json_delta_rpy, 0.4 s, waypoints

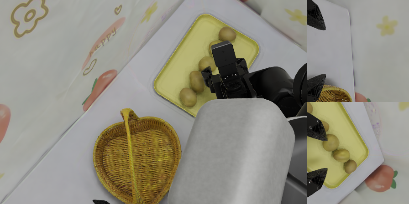R 205 -311 105, 35 -51 -79, -62 -76 21, 61. L 279 233 106, 82 -11 -56, -15 -99 -2, 92. Camera 169 59 1116, 12 -17 -98, -81 -59 0

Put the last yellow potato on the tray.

{"done": true}
